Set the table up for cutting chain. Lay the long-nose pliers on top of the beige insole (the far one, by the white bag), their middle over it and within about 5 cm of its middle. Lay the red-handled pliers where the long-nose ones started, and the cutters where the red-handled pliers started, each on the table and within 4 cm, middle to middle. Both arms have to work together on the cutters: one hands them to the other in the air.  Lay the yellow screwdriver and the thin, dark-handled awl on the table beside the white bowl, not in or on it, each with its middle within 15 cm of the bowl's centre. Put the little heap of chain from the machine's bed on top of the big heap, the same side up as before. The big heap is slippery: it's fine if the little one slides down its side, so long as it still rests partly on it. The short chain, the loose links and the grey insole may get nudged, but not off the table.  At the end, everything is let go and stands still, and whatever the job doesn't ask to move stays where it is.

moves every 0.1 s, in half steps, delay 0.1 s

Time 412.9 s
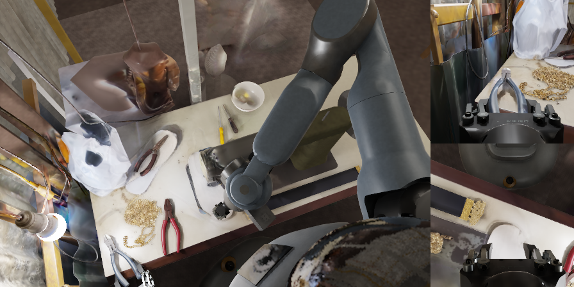C567 R509726293484599506423492437053e565604351 L434733253444540573579500561059e514665125

R558504539503520507500e592506504 L502508501500500500515
R558506544506524506500 L502504501500500500515
R550508541507522504500 L502502501500500500514
R549510543511520502500 L504498500498500499505
R544508554516522501500 L503494499
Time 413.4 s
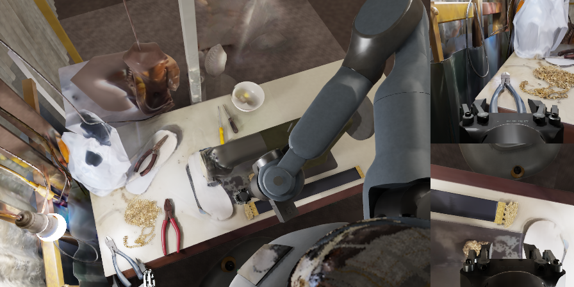C567 R521728303481597514414491450053e582605351 L434733254444540573579500561073e514665125

R541508547514520500500e543520496 L503492499
R530510543514512500500e533526497 L501488498502500501500
R522510536513508499500 L499482497
R517510532513506499500 L499482497
R512508529511506498500 L501486498
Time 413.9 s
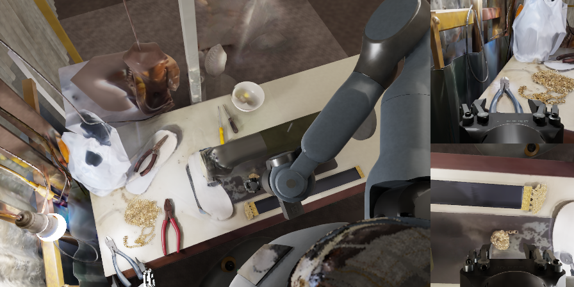C567 R530730315484594530408497461053e590609351 L434729254444539573579500561073e514664124

R508506514506502499500e523530498 L501494498
R500502507e536534495 L499492497502500501500
L499488497
R496500502 L501486498
R496500502 L501486498
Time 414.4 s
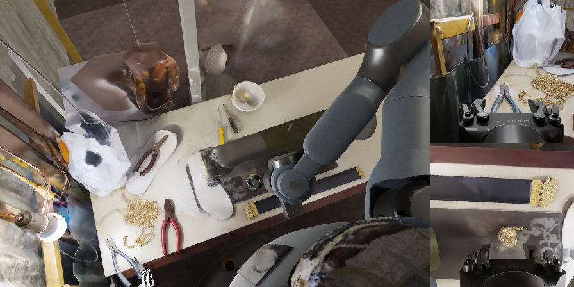C567 R531730317486594532407499462053e593613350 L434726254443537573579500561073e514663123

Re519524496 L499488497
Re525528494 L499488497
L501492498502500501500
hold
L501504498
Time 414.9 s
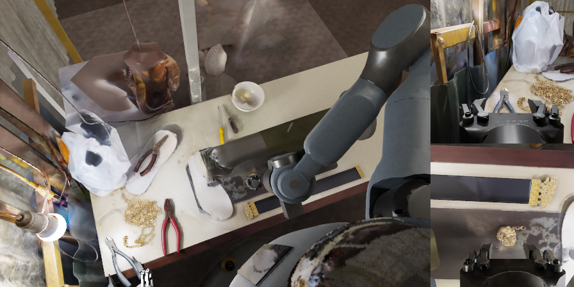C567 R530730317485593532408498462053e596615350 L434722254443536574579499561073e515661123

L501506498
L501506498
L501504498
hold
hold
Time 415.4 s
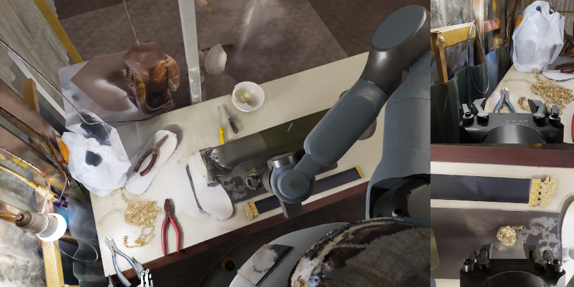C567 R530730317485593532408498462053e596616350 L434723254443536574579499561073e515661123

hold
R501506498
R501512498
R502512497
R501514498
R499514497
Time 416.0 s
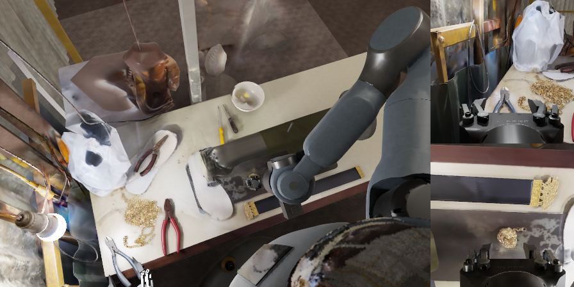C567 R531732317485593532407498462053e595617350 L434723254443536574579499561073e515661123

R499512497e498518499
R499510497e501518498
R501510498
R500508500
R498508499
